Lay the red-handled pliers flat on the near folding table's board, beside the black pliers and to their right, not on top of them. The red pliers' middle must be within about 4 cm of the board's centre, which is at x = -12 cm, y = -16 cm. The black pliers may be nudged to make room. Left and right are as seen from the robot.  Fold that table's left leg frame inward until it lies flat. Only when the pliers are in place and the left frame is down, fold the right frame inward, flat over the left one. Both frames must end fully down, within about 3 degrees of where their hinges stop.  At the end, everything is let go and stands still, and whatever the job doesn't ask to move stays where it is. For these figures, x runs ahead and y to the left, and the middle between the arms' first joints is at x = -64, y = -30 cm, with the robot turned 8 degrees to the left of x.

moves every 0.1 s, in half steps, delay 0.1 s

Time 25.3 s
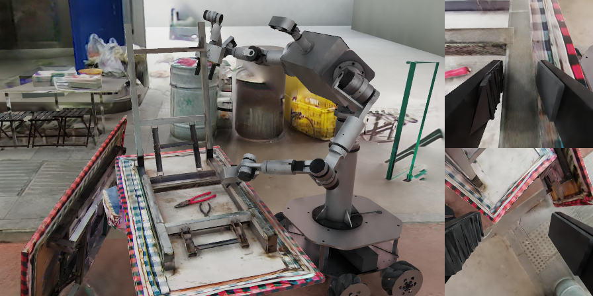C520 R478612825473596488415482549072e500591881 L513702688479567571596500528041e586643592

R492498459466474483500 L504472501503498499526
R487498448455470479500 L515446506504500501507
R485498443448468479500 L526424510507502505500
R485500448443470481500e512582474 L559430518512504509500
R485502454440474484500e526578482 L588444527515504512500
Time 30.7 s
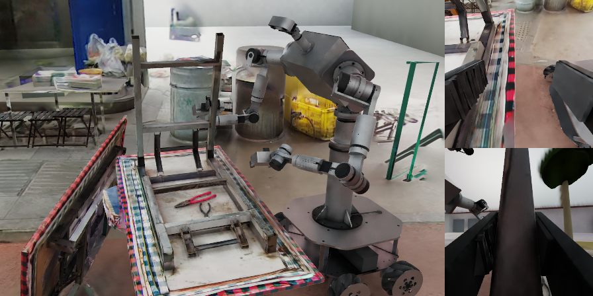C520 R495629747527461412405501470031e544664820 L545684699475553581597507525073e605642580

R528550421539498515490
R527556422537498514490
R525562426538500512490
R524568430538500512490e485500511
R521572437538498512490e479500511
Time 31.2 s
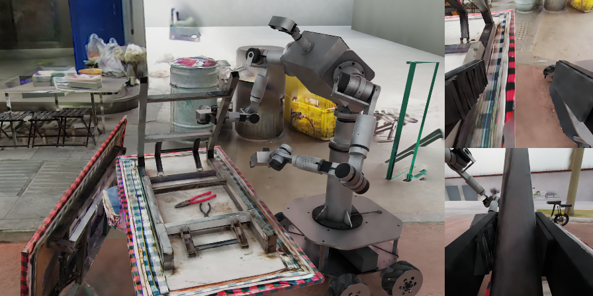C520 R502645726530499404404502470031e543665820 L545684699475553581597507525073e605642580

R521578444540498513490
R517582449539500515490
R516584452537498514490
R515586461538498512490
R513588466537498514490
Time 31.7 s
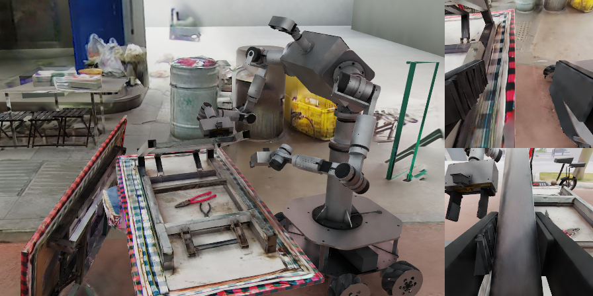C520 R506668712528538412404503471031e538664819 L545684699475553581597507525073e605642580

R507584475534498513490
R504578482532498512490
R504564489526498510490
R503552493521498508490
R502532494512498507490
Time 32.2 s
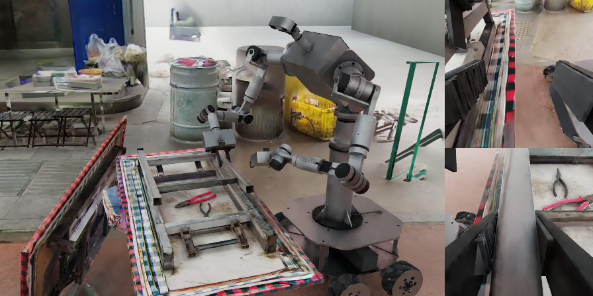C520 R507690709523565428404503472031e534663814 L545684699475553581597507525073e605642580

R501518496507498505490
R503508497
Re510500491
Re509500493
R501496496
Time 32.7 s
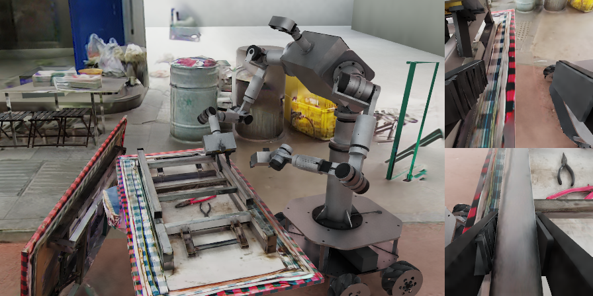C520 R507694709522570432404503472031e534663812 L545684699475553581597507525073e605642580

R501496498
R503496499
R503496499
R501496498
R501496496499498502514
R501496496499498502514
R501492496497500501509
hold
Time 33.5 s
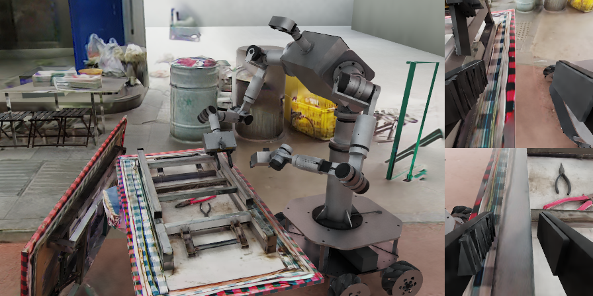C520 R507691707522568430405500470046e534663811 L545684699475553581597507525073e605642580

hold
hold
R500482500500500500526
R500464500498500499526
R498428499489506502507
